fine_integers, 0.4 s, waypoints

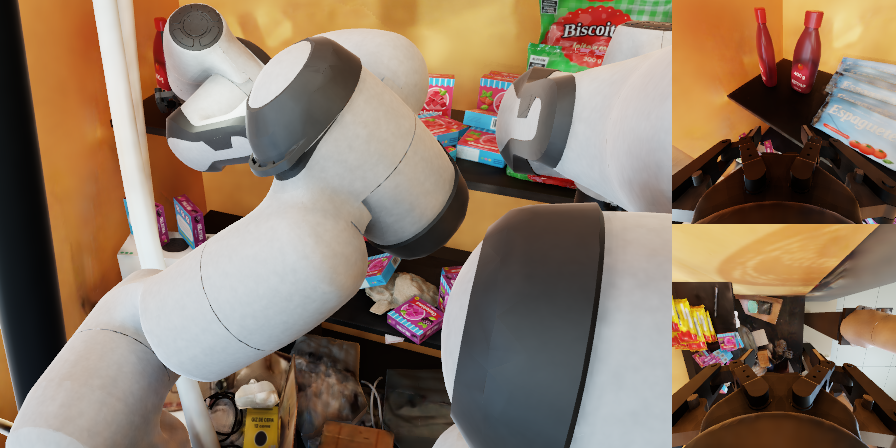R 332 -215 771, 0 0 -100, -100 0 0, 85. L 555 460 830, 61 45 -65, 59 -81 -1, 62. Camera -328 -134 1264, 78 29 -55, 35 -94 0
33217,-21515,77136,22140,-22207,16,8496,55539,46009,83028,-25066,-8098,-11527,6186

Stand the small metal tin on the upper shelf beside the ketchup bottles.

33217,-21513,77136,22140,-22207,15,8493,52382,43228,72176,-26135,-8174,-10178,6171
